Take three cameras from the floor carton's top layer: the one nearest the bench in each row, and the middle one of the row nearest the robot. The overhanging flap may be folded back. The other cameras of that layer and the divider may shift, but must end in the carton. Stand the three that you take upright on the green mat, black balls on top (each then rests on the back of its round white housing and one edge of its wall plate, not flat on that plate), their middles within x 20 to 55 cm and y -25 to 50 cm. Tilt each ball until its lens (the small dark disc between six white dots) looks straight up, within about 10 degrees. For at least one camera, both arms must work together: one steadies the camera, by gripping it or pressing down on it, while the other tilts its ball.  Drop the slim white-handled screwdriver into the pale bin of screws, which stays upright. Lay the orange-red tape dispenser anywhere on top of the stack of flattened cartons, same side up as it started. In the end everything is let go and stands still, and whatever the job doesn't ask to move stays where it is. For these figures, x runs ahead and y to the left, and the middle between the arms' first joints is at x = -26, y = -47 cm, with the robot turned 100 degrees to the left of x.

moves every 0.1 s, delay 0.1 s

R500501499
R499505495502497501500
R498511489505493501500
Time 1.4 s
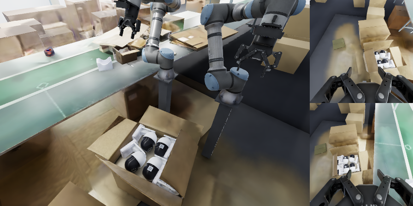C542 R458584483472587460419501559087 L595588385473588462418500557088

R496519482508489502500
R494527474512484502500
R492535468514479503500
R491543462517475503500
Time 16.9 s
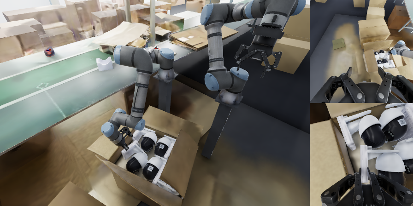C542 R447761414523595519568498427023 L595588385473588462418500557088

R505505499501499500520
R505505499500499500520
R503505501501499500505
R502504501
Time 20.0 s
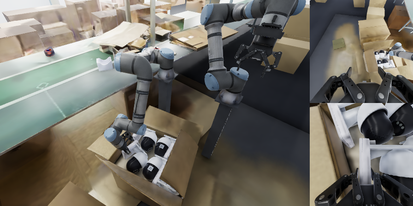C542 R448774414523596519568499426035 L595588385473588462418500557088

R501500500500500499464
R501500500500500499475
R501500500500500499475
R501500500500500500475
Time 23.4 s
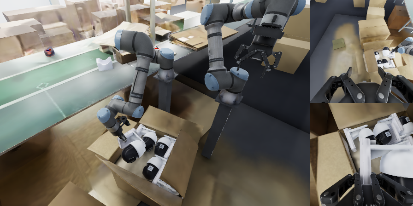C542 R444736414525596509566490426025 L595588385473588462418500557088

R408413505454504505490
R425427507463503505490
R420414517460502509490
R417402529458501514490
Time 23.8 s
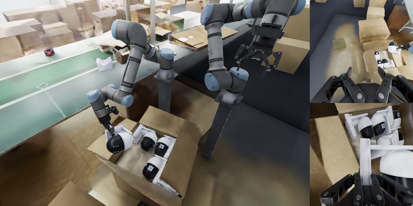C542 R423717414522594473564465432025 L595588385473588462418500557088

R434419527467500512490
R431405538464500517490
R433396550464499521490
R448416543471499518490
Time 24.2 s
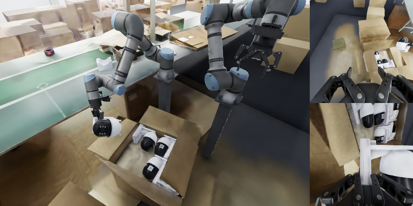C542 R406695421511583445569454444025 L595588385473588462418500557088

R450408552471499521490
R456408558472499523490
R462408562474499525490
R469416560477499524490
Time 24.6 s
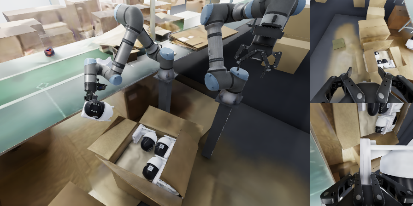C542 R395675432500570429577454455025 L595588385473588462418500557088

R479435549483499519490
R487457533489499513490
R493475520494500508490
R497487511497500504490
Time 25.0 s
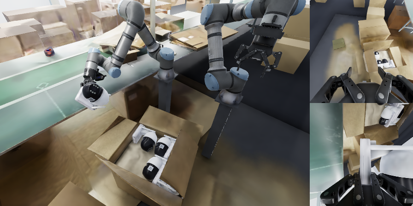C542 R389658444489557418584461462025 L595588385473588462418500557088

R499494506
R500497503
R500499502
hold
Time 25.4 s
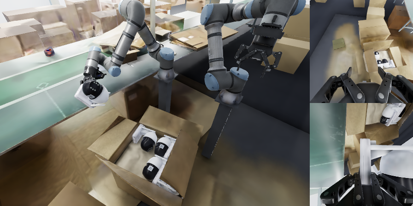C542 R388656446488555417585463463025 L595588385473588462418500557088

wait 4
R488501505498500504490
R459501522495501513490
R422504549492502526490
R391508581490503540490
R407508574492503535490
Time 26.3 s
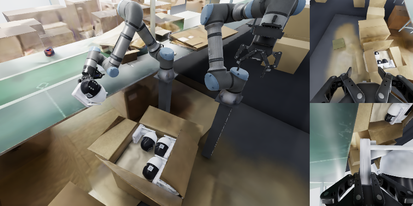C542 R377656453480549415589473464025 L595588385473588462418500557087

R403513594494504541490
R414516601497505541490
R435514581498505532490
R450513570499504527490
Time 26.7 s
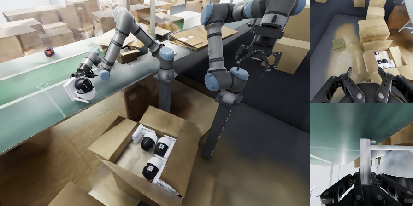C542 R357658472465537414592498462025 L595588385473588462418500557087

R470510546500503517490
R483507528500502510490
R491504515500501505490
R496503507
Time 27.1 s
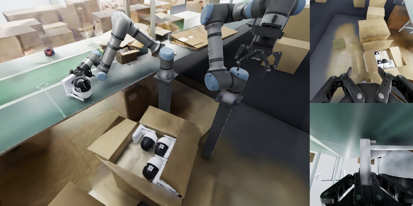C542 R348661485457530415590514459025 L595588385473588462418500557087

R498502503
R499502501
R499501501
hold
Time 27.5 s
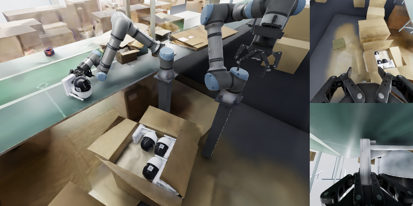C542 R347661487456529415590515459025 L595588385473588462418500557087

hold
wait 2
R500502500 L500500500500500500460
R500503500 L500500500500500500460
R500504500 L500500500500500500460
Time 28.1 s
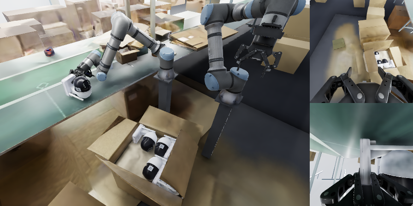C542 R347661487456529415590515459025 L595588385473588462418500557087

R500505501500500501490
R500504501 L500500500500500500460
R500504501 L500500500500500500460
R500504501 L500500500500500500460
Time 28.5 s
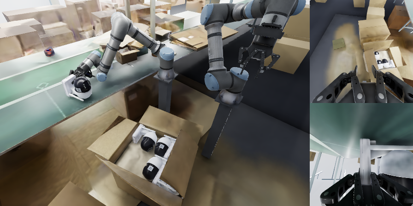C542 R347662487456529415590515459025 L595588385473588462418500557049

R501504501 L500500500500500500460
R501503501 L500500500500500500460
R500503501 L500500500500500500466
R500503500 L500500500500500500480
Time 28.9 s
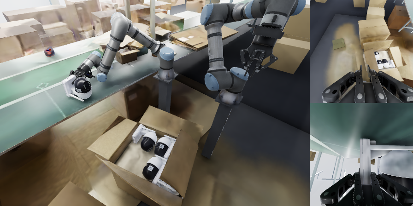C542 R347663487456529415590515459025 L595588385473588462418500557015

R500503500 L500500500500500500490
R500503500 L500500500500500500494
R500503500
R500502500
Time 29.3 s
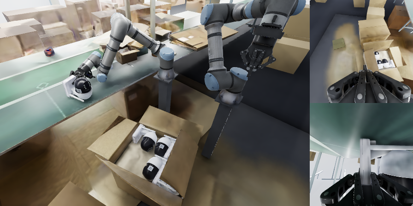C542 R347664487456529415590515459025 L595588385473588462418500557000

R500502500
R500502500
R500502500
R500502500
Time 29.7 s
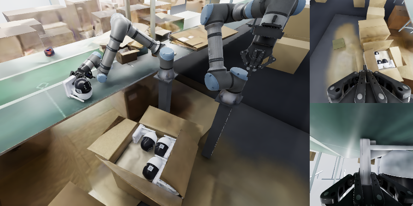C542 R347665487456529415590515459025 L595588385473588462418500557000

R500502500
R500502500
hold
hold
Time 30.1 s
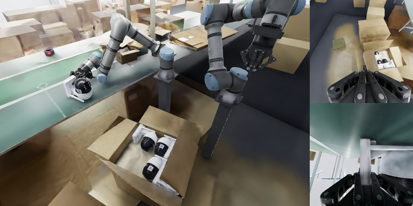C542 R347665487456528415590516459025 L594588385473588462418500557000

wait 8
L499499498
L495497494500500501500
L488494487500499502500
L479489477500499504500
L468486468500498506500
L456483458500498508500
L441482451501497510500
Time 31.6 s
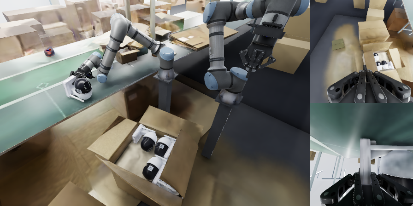C542 R347665487456528415590516459025 L590586380471588462418497557000

L425482445502497512500
L407485442503497514500
L388489441504497516500
L408493456503498512500
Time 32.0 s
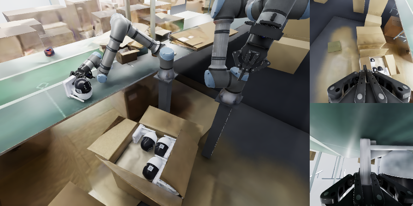C542 R347665487456528415590516459025 L574582368464585462417489554000

L392498459504498514500
L375504466506498515500
L397505475505498512500
L374512481507498514500
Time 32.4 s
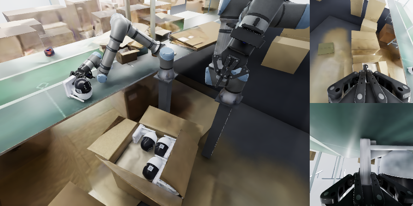C542 R347665487456528415590516459025 L548581357455582464418477552000

L353520491509499515500
L379518496508499513500
L356526509510500514500
L392521511508500511500
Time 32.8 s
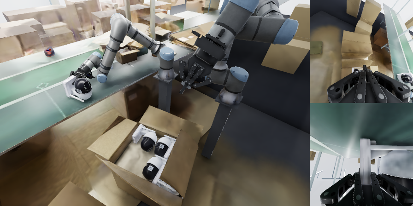C542 R347665487456528415590516459025 L518584353446578469420465549000

L367530525510500512500
L399524522508500509500
L371535540511501512500
L401529534509501509500
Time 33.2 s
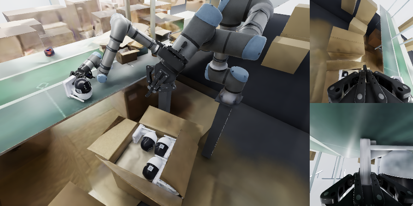C542 R347665487456528415590516459025 L489590358439575475424454546000

L374541555512501511500
L404533545509501508500
L380545569513501510500
L408536556510501508500
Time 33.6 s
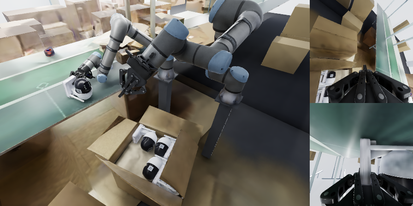C542 R347665487456528415590516459025 L463599368433572481429444542000

L388549581514502509500
L415538565511502507500
L398551590514502508500
L423540572511502506500
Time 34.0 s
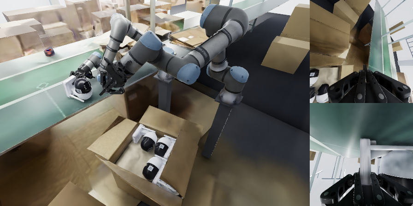C542 R347665487456528415590516459025 L439609384428568489433435537000

L410552597514502507500
L433541576511502505500
L424552600514503506500
L443541578511502504500
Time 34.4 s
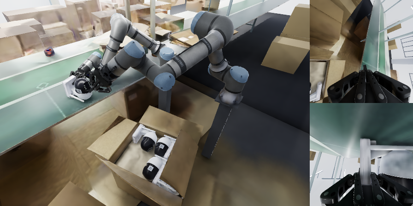C542 R347665487456528415590516459025 L419620404424565497437429531000

L437551599513503505500
L436557615515503504500
L449547595512503503500
L451551604513503503500
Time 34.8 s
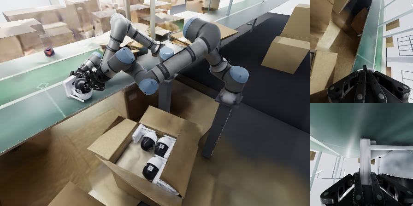C542 R347665487456528415590516459025 L404631427422562506441423524000

L457551604513503503500
L462550602513503503500
L469545592511503502500
L478535571509502501500
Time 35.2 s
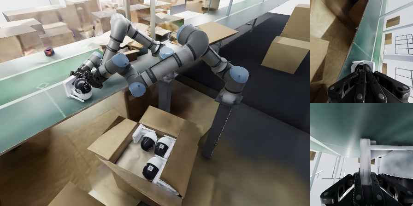C542 R347665487456528415590516459025 L393643451421559514443420517000

L487523548506502501500
L493514528503501500500
L496507515
L498504508
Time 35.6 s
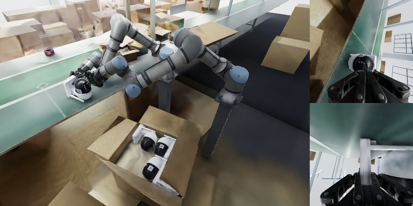C542 R347665487456528415590516459025 L389650464421558519444418514000

L499502504
L499501502
L500501501
hold
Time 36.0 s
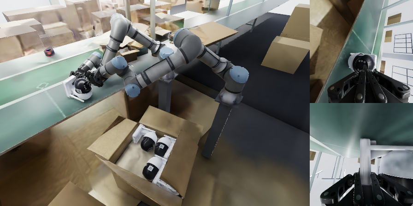C542 R347665487456528415590516459025 L389650466421558519444418514000

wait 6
L496503503
L491505506
L487508510
L484508512
L484504512
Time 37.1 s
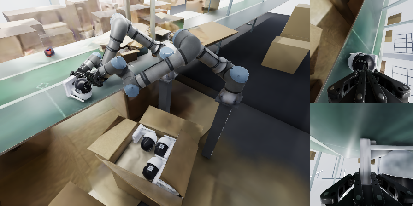C542 R347665487456528415590516459025 L388651467421558519444419513000

L484499510
L486495509
L487492508
L488494508
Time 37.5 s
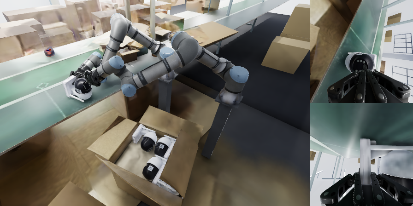C542 R347665487456528415590516459025 L384651469420558519444418514000

L488495508
L488496507
L488497507
L488498507
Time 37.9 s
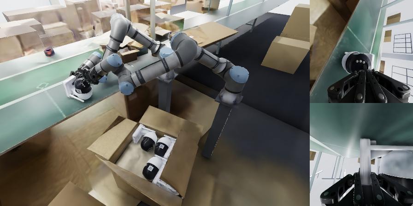C542 R347665487456528415590516459025 L381648471420557519444418514000

L488499507
L488501507
L488502507
L488504507
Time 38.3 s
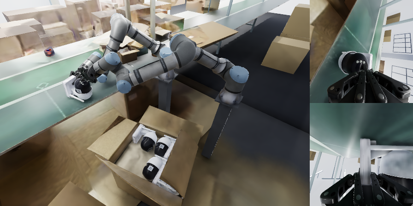C542 R347665487456528415590516459025 L378647472420557519445418514000

L488505507
L488506507
L488507506
L488508506
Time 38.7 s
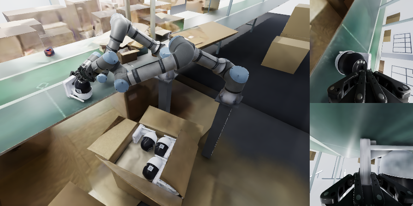C542 R347665487456528415590516459025 L375646474420557519445418514000

L489508506
L491508504
L492509504
L493509503
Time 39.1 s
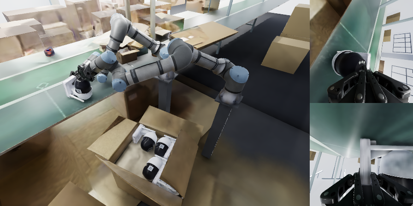C542 R347665487456528415590516459025 L372646475420557519445418514000

L493509503
L495509502
L497509501
L498509500
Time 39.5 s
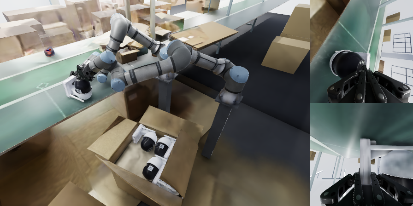C542 R347665487456528415590516459025 L370646476420557519445418514000

L499509500
L500503499
L501496499
L501490499
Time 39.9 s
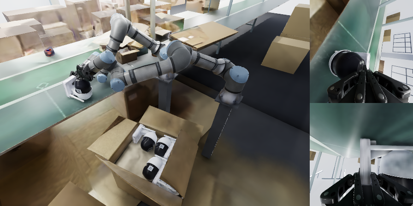C542 R347665487456528415590516459025 L370646477420557519445418514000

L501491499
L500491499
L500491500
L499492500
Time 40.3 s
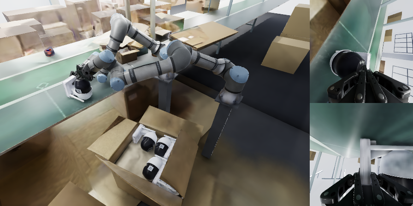C542 R347665487456528415590516459025 L370646476421558519443419513000

L500492500
L500494500
L500494500
L500496500
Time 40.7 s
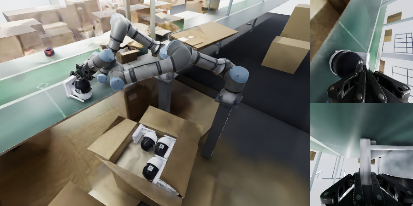C542 R347665487456528415590516459025 L370645476421558519443419513000

L500498500
hold
hold
hold
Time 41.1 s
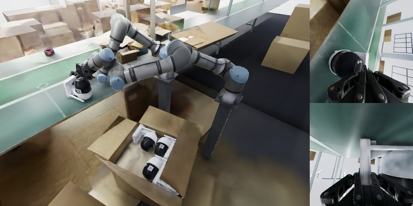C542 R347665487456528415590516459025 L370644476421558519444418514000

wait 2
L505501497
L510501495
L511502494
L514501492
L514501492
L515500492
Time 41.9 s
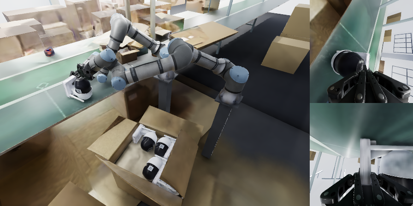C542 R347665487456528415590516459025 L373644475421558519444418513000

L512500494
L508503496
L505506497
L503508498
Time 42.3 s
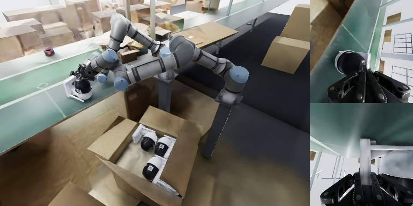C542 R347665487456528415590516459025 L376644474421558519444418513000

L501510499
L501508499
L500507500
L500507500
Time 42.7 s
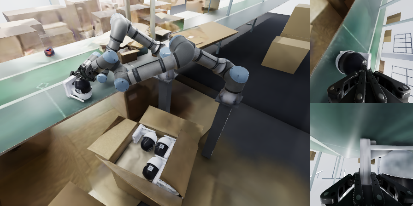C542 R347665487456528415590516459025 L376645474420558519444418513000

L501507499
L502507499
L503506498
L504507498
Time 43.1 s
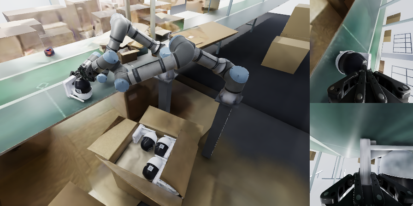C542 R347665487456528415590516459025 L376645474420557519444418514000

L503506498
L503506499
L502506499
L501505499
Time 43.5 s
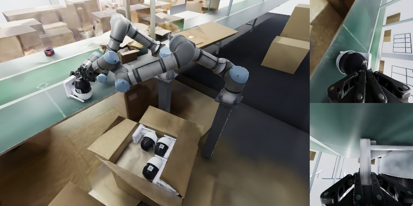C542 R347665487456528415590516459025 L377646473420557519445418514000

L501499499
L501493499
L501487499
L501487500
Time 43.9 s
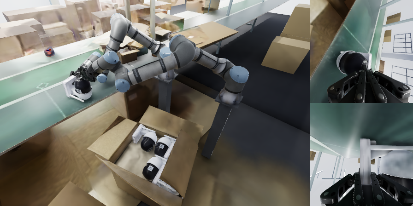C542 R347665487456528415590516459025 L377646473421558519444418513000

L500487500
L500490500
L500494500
L500496500
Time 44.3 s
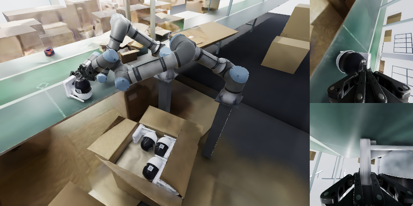C542 R347665487456528415590516459025 L377644473421558519444419513000

L500496500
L500497500
L500498500
hold
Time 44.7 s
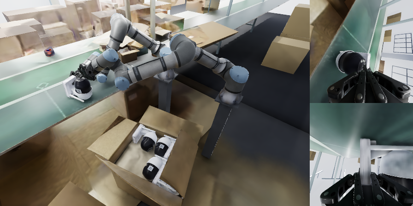C542 R347665487456528415590516459025 L377643473421558519444419513000

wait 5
L501497494
L507488477501497499500
L517473450501494498500
L533456418502490496500
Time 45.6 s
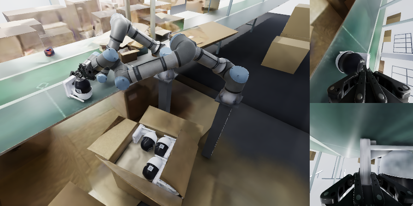C542 R347665487456528415590516459025 L378641470421558518443419513000

L552440388502485494500
L546449405502488495500
L565439388502485493500
L551455416502488495500
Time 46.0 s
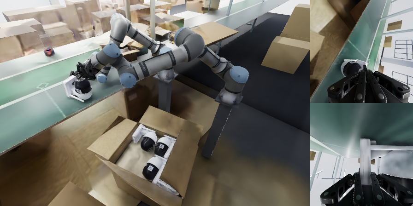C542 R347665487456528415590516459025 L386629449421561512440420507000

L575444397503485493500
L560457421502488495500
L589445402503484493500
L571458425503487495500
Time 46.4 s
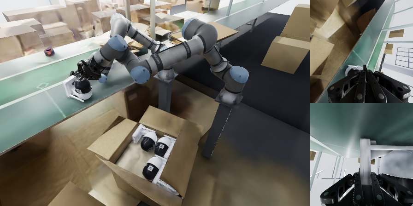C542 R347665487456528415590516459025 L401617427423564504436423498000

L603448408504483493500
L582461431503487495500
L615453419505482493500
L591465440504486495500
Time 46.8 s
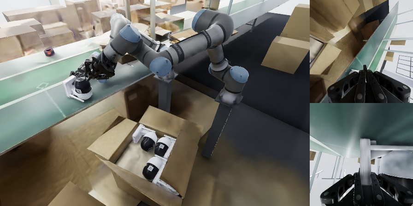C542 R347665487456528415590516459025 L424604404427568496433427487000

L624459433505482494500
L597470451504486495500
L628467448506482494500
L599477463505486495500
